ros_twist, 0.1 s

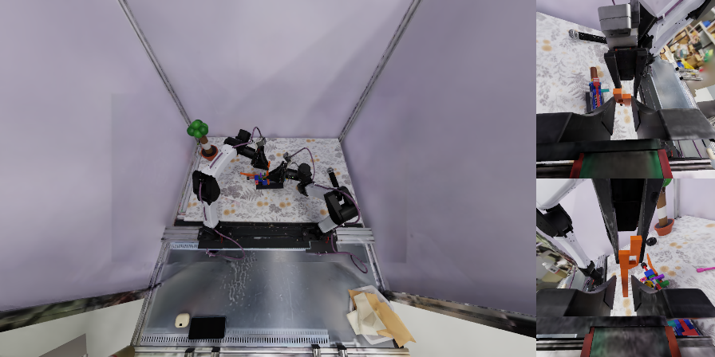R 282 -7 219, 20 98 7, 88 -15 -45, 32. L 315 3 260, -27 -93 -26, -90 14 42, 29. Camera -175 -4 972, 50 0 -87, 1 -100 0

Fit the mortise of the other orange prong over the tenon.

right_twist: {linear: {x: -0.003, y: -0.004, z: -0.004}, angular: {x: 0.02, y: 0.02, z: 0.01}}
right_gripper: {position: 0.032}
left_twist: {linear: {x: 0.000, y: 0.000, z: 0.000}, angular: {x: 0.00, y: 0.00, z: 0.00}}
left_gripper: {position: 0.000}
